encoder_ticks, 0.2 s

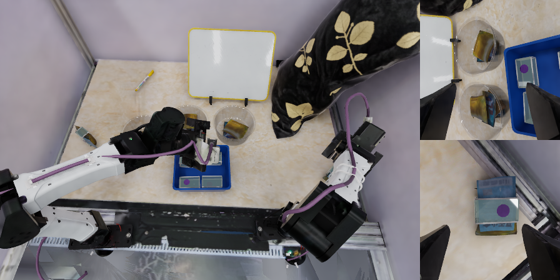R joints -45 65 41 -27 6 0, 187 -516 107, 36 -51 -79, -75 -66 8, 86. L joints -56 80 63 -16 13 53, 229 -51 224, 27 -81 -53, -79 12 -60, 83. Camera -123 -47 864, 49 -2 -87, -5 -100 0
1537,2792,2513,1742,2116,2046,86,1412,2957,2770,1863,2193,2651,83

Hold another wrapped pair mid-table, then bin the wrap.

1521,2797,2488,1779,2105,2020,87,1416,2971,2768,1886,2188,2649,84
